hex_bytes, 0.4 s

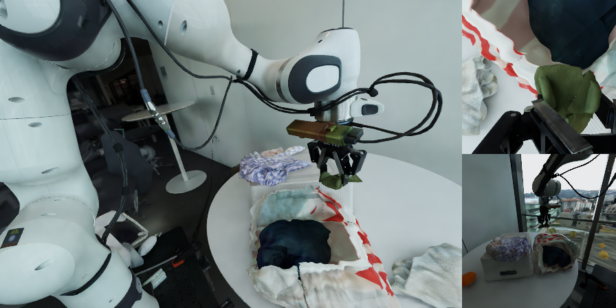R 220 314 442, -1 100 -2, -51 1 86, 55. Camera 564, -8 39 92, 98 20 0

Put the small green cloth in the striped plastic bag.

9D86228AB80F8098D2CF8
